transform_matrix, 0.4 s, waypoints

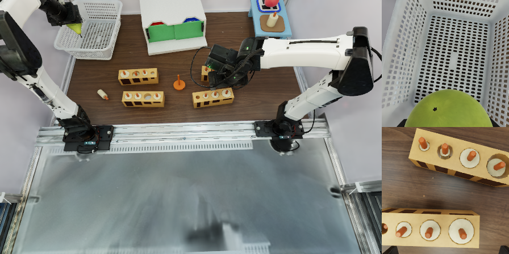R 158 -166 130, 40 6 -91, 16 -99 1, 89. L 450 463 191, 56 7 -83, 12 -99 0, 65. Camera -291 -23 746, 39 -1 -92, -3 -100 0
right matrix: 0.900 0.162 0.404 0.158 0.152 -0.987 0.058 -0.166 0.408 0.009 -0.913 0.130; gripper: 0.089
left matrix: 0.822 0.116 0.557 0.450 0.095 -0.993 0.066 0.463 0.561 -0.001 -0.828 0.191; gripper: 0.065

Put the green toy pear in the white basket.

right matrix: 0.900 0.162 0.405 0.158 0.151 -0.987 0.058 -0.166 0.409 0.010 -0.912 0.130
left matrix: 0.785 0.094 0.612 0.558 0.074 -0.996 0.058 0.454 0.615 -0.001 -0.788 0.177; gripper: 0.024
